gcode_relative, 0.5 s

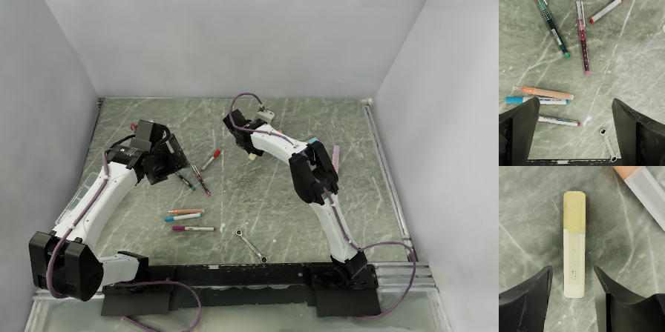R 468 -56 48, 61 -33 -72, -49 -87 -2, 41. L 288 202 180, 54 -12 -83, 34 -88 35, 73. Camera -179 18 968, 52 -4 -85, -3 -100 3

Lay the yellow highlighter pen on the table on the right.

T1 G91 G1 X-0.2 Y0.6 Z0.6 A0.3 B0.1 C-0.2 S40.6
T2 G91 G1 X0.0 Y0.0 Z0.0 A0.0 B0.0 C0.0 S72.3
